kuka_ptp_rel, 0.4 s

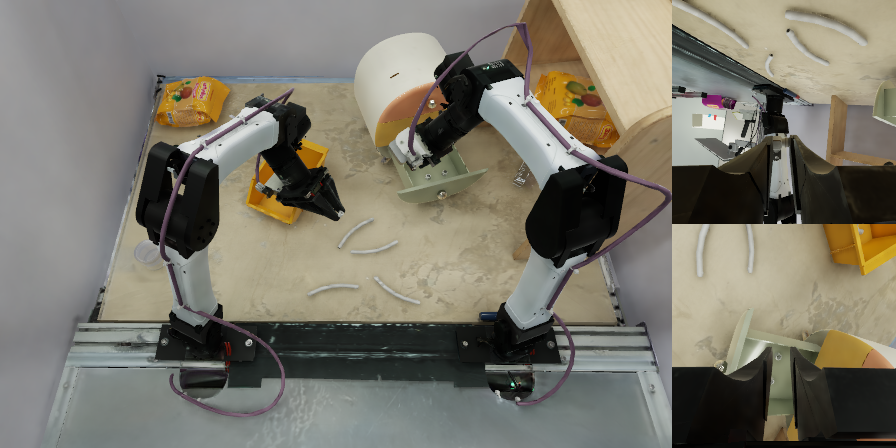R joints 19 105 97 -74 -36 -111, 341 -109 181, -8 60 -80, 75 56 35, 17. L joints -25 109 85 -75 37 -86, 239 47 141, -37 -49 -79, 87 -47 -12, 18. Camera -168 31 879, 46 1 -89, 1 -100 -1

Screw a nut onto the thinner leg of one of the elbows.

R: PTP_REL {A1 -3.81, A2 7.47, A3 -0.37, A4 2.97, A5 5.04, A6 5.66}
R: GRIP(24.3)
L: PTP_REL {A1 -0.08, A2 0.21, A3 -0.08, A4 0.15, A5 -0.21, A6 -0.16}
L: GRIP(0.0)
